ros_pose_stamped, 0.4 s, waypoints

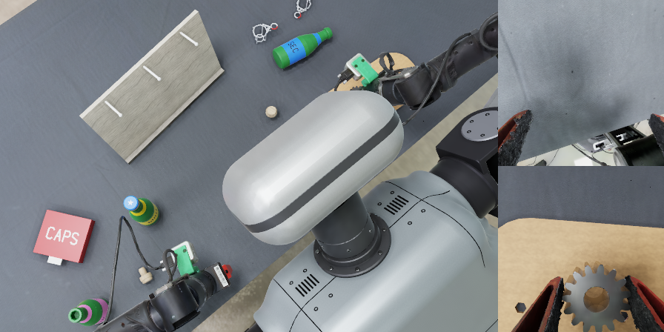R 244 -340 53, 42 0 -91, -2 -100 0, 42. L 145 182 57, 6 -25 -97, -23 -95 23, 84. Camera 90 121 1064, 18 -15 -97, -64 -76 0
right_pose: {position: {x: 0.2443, y: -0.3395, z: 0.0534}, orientation: {x: -0.977, y: 0.009, z: -0.214, w: 0.000}}
right_gripper: {position: 0.0417}
left_pose: {position: {x: 0.1454, y: 0.1821, z: 0.0565}, orientation: {x: 0.986, y: -0.110, z: 0.043, w: 0.120}}
left_gripper: {position: 0.0842}

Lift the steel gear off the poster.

right_pose: {position: {x: 0.3472, y: -0.4529, z: 0.0558}, orientation: {x: -0.977, y: 0.006, z: -0.214, w: -0.019}}
right_gripper: {position: 0.0000}
